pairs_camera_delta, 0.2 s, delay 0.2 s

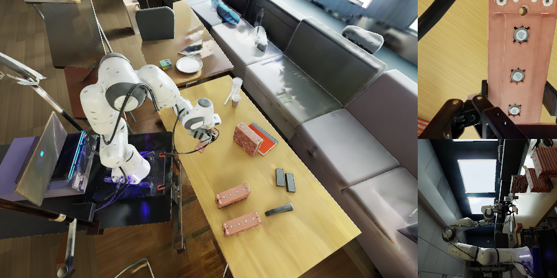R -21 6 1192, -1 54 84, -89 -38 24, 61. Camera 1173, 1 -54 -84

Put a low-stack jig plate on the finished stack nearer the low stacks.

position x=+28 y=+55 z=-48 rotation rx=+0.4 ry=+6.6 rz=+10.8 grip=-41
